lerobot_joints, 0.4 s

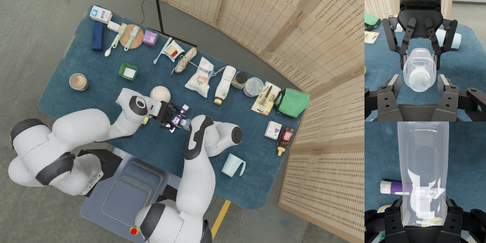R joints -12 7 13 -137 39 132 6, 466 -154 134, -8 49 -87, -99 -17 0, 48. L joints -1 9 -21 -139 -98 134 98, 454 -77 174, 14 -85 -50, -99 -16 0, 50. Camera 341 -152 1405, 9 5 -99, 49 -87 0
{"right_j1.pos": -11.9, "right_j2.pos": 7.1, "right_j3.pos": 13.2, "right_j4.pos": -137.2, "right_j5.pos": 39.4, "right_j6.pos": 132.0, "right_j7.pos": 6.5, "right_grip.pos": 57, "left_j1.pos": -1.5, "left_j2.pos": 8.7, "left_j3.pos": -21.1, "left_j4.pos": -139.5, "left_j5.pos": -97.9, "left_j6.pos": 134.4, "left_j7.pos": 98.0, "left_grip.pos": 59}

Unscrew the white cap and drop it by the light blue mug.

{"right_j1.pos": -11.9, "right_j2.pos": 7.1, "right_j3.pos": 13.2, "right_j4.pos": -137.2, "right_j5.pos": 39.4, "right_j6.pos": 132.0, "right_j7.pos": 6.5, "right_grip.pos": 10, "left_j1.pos": -1.7, "left_j2.pos": 8.8, "left_j3.pos": -21.0, "left_j4.pos": -139.3, "left_j5.pos": -98.0, "left_j6.pos": 134.5, "left_j7.pos": 98.0, "left_grip.pos": 8}
